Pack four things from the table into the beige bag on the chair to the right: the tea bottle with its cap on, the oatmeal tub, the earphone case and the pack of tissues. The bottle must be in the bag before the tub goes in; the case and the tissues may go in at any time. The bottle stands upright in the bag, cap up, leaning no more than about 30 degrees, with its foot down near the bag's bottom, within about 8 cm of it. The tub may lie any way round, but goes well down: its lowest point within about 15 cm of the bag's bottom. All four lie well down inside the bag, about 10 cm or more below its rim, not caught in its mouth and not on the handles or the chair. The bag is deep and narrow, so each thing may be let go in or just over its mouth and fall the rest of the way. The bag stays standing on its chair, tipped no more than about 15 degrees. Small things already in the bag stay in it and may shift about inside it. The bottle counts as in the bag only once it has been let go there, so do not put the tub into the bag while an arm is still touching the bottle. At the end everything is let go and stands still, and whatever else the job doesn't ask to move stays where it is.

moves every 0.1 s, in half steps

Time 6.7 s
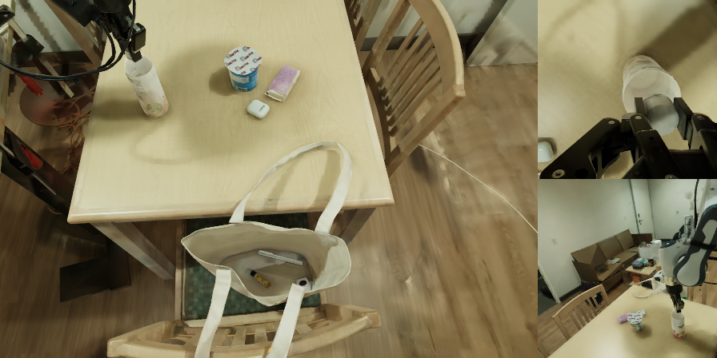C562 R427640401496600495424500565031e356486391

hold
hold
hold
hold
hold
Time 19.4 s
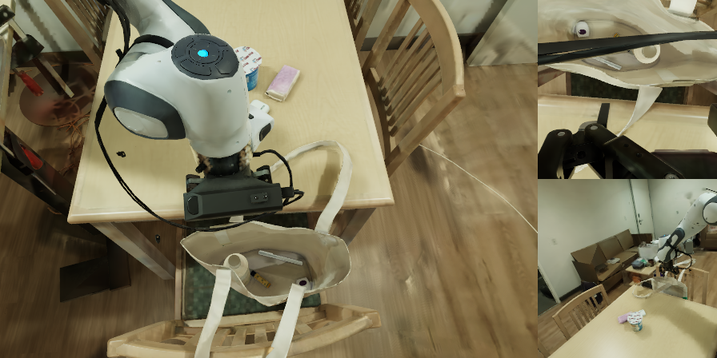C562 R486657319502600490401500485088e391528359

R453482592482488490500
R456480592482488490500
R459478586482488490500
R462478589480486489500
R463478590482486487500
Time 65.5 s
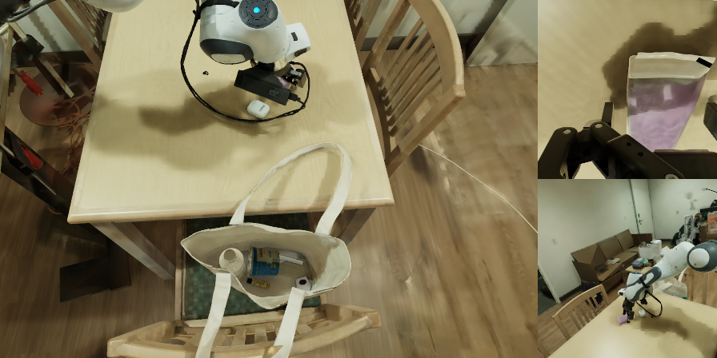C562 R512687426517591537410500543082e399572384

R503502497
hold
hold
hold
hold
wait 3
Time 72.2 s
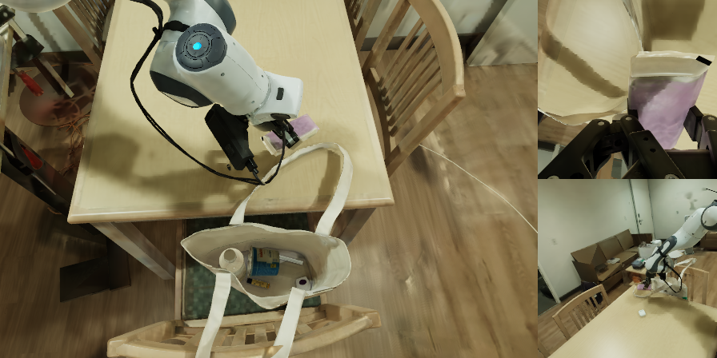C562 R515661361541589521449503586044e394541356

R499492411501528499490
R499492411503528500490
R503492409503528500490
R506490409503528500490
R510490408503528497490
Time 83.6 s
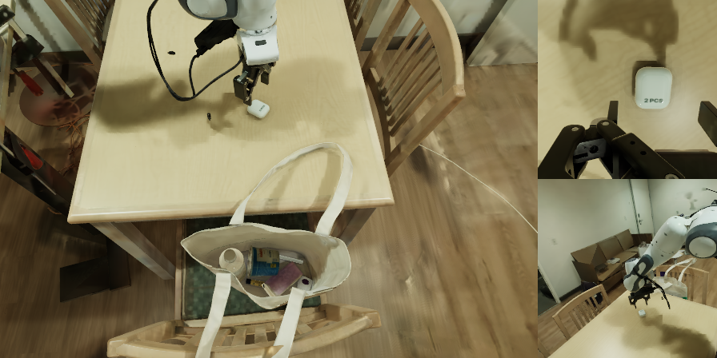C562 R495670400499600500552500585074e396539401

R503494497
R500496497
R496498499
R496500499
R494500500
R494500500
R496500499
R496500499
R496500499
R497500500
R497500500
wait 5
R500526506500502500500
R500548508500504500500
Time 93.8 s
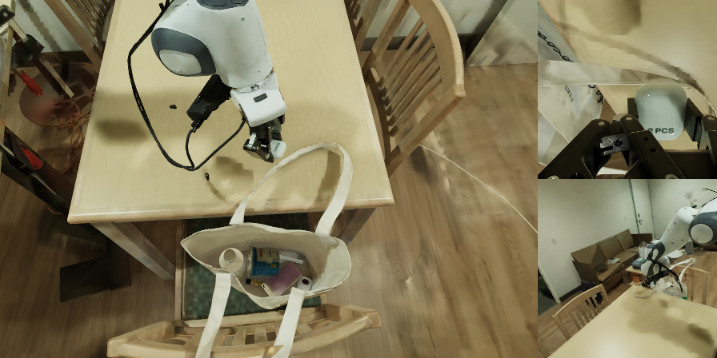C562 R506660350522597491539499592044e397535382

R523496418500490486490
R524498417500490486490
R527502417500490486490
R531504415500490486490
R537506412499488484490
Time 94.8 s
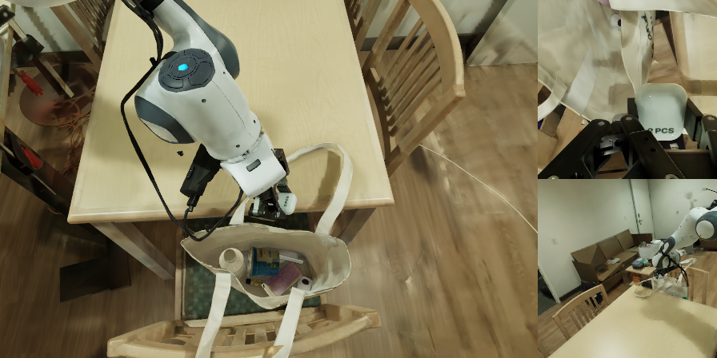C562 R511659318538592490525500597044e396541363

R545520404499490482490
R540518429499492484490
R538526436499492484490
R537530443499494484490
R534532446499494484490
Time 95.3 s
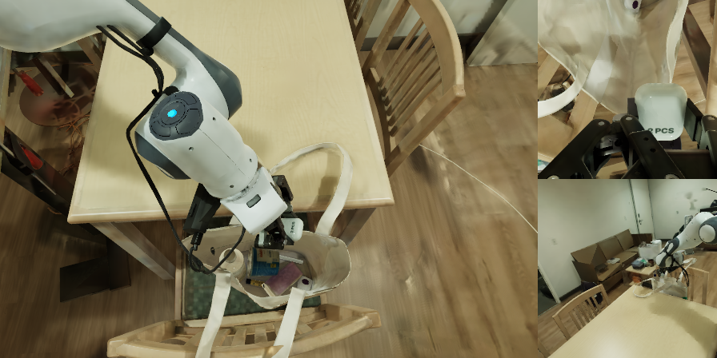C562 R514662307544589491519500598044e395549355

R528526455500496489490
R526526458500498489490
R526524463500498489490
R524524468500498489490
R521522468501498490490
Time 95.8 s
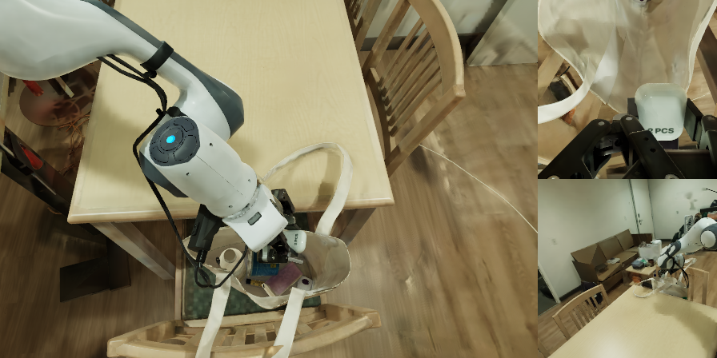C562 R516666303548588491516501599044e394557351

R518522467501500490490
R518520467501500490490
R516518467500500492490
R517516469500500492490
R514512472501500493490
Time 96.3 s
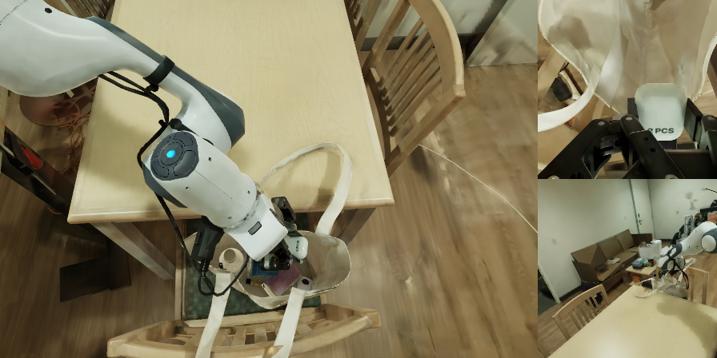C562 R517669301549586491515501599044e393562350

R513508476501502493490
R510504479503502494490
R509502480503502494490
R509502480503502494490
R507502482503502494490
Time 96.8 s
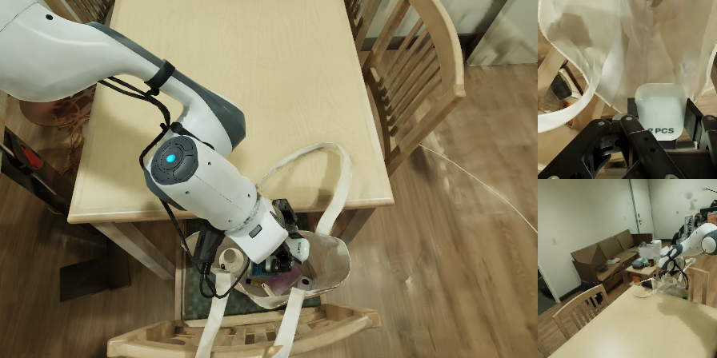C562 R518670300551586492515501599044e393564350

R507502482
R506500486
R507498493
R507496501
R504496507
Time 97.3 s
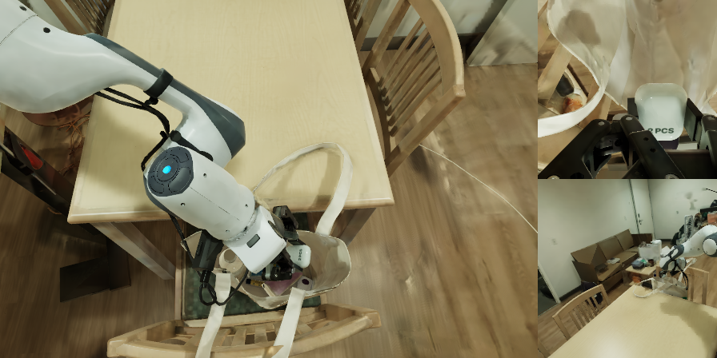C562 R519670297553585492516500599044e392567348

R501498507
R497500506
R497500503
R497500503
R497500503
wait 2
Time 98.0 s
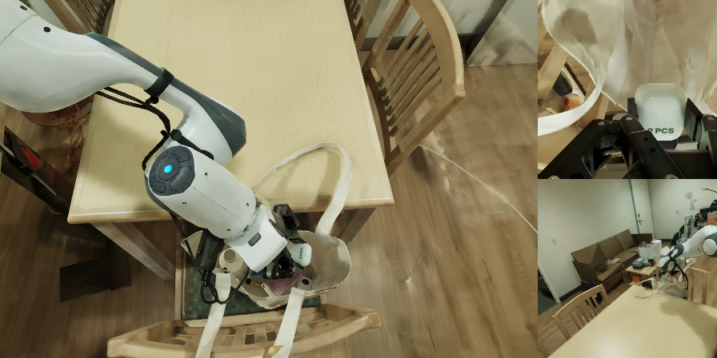C562 R519670298553585492515500599044e392567349

hold
hold
hold
R497498500499500501531
R497498500499500501531
R499498501500500500531
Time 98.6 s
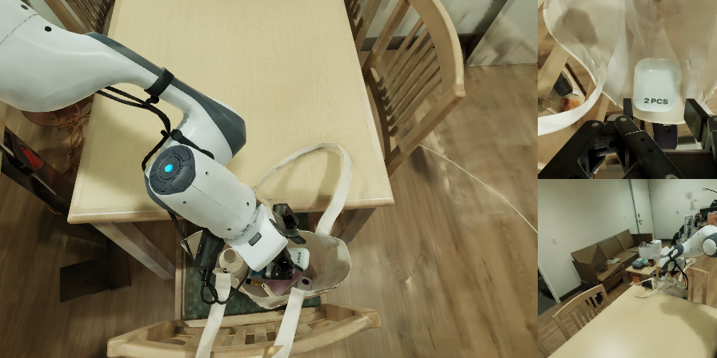C562 R519671298552585492515500599052e392567349

R499498501501500501523
R497500500501502501514
R497500500501502501505
hold
hold
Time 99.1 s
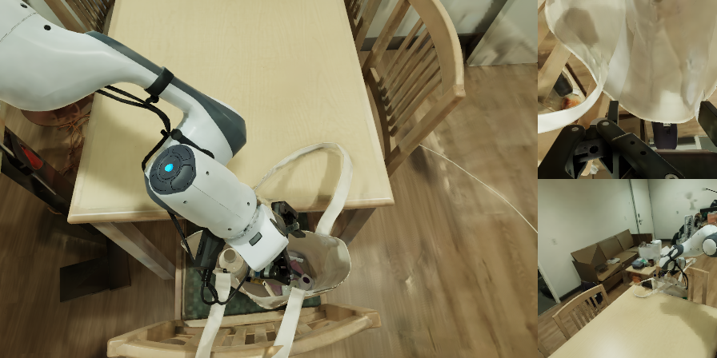C562 R519670298552585492515501599074e392567349

hold
hold
hold
hold
hold
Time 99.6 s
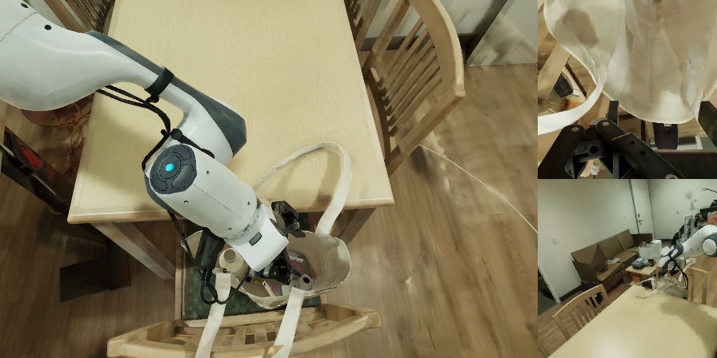C562 R519670298552585492516500599074e392567349

hold
hold
hold
hold
R487484507500500500514
R476468516500500500514
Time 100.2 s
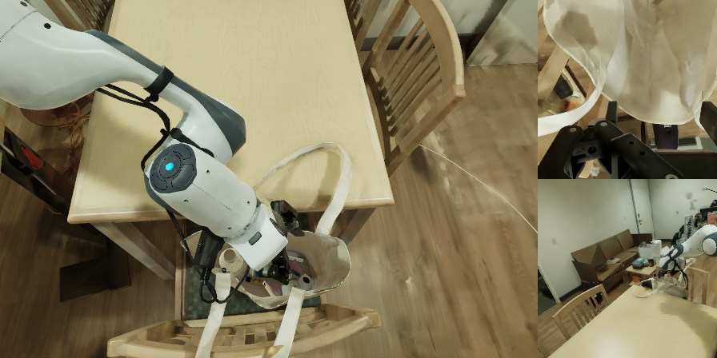C562 R518670298551585492516500599081e392565349

R465448521499500499512
R458434525
R450430532
R446428537
R443428540
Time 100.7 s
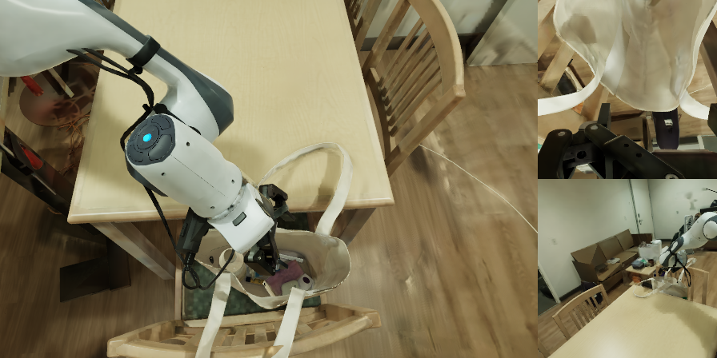C562 R512660301551586490517501598088e392548349

R443428540
R443428540
R445428538500494497500
R460446531500494497500
R476464521499494496500
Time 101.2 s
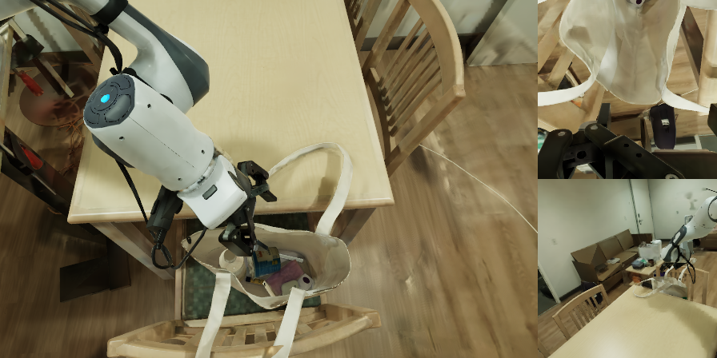C562 R503650306550586491518500598088e388531349

R490480513497494494500
R503490508497496494500
R508494506499496493500
R514492503497496492500
R513492501499496493500
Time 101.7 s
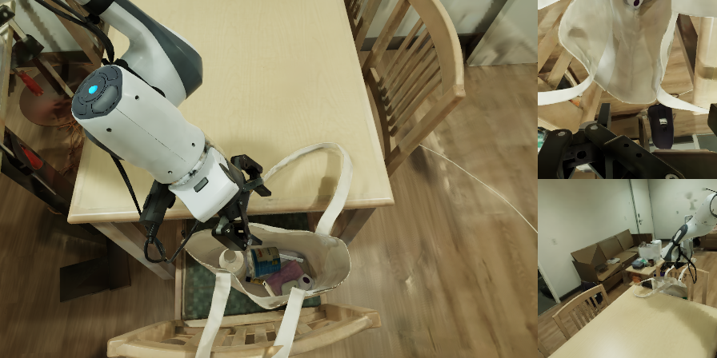C562 R502648308550586492517500599088e387528349

R510496499499496496500
R507498499
R506500497
R506502497
R504502499
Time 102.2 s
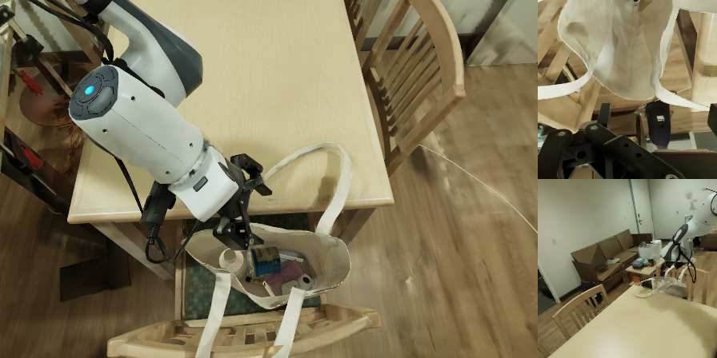C562 R502647308552585492515500599088e386528348

R504502499
R504502499
R504502499
R504502499
R504502499
R504502499
R504502499
R504504499
R503504500
R503504500
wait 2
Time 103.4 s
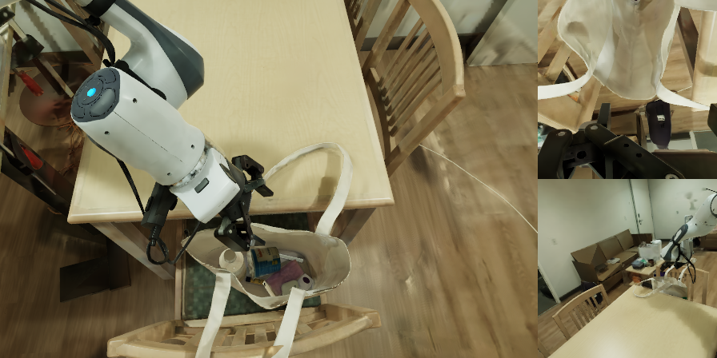C562 R503648308552585492515500599088e386528348

hold
hold
hold
hold
hold
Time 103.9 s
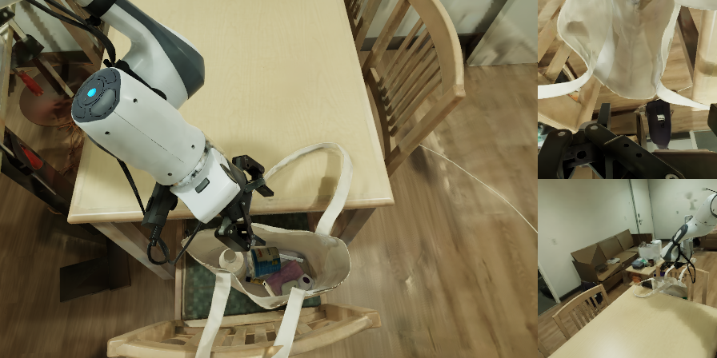C562 R503648308552585492515500599088e386529348

done
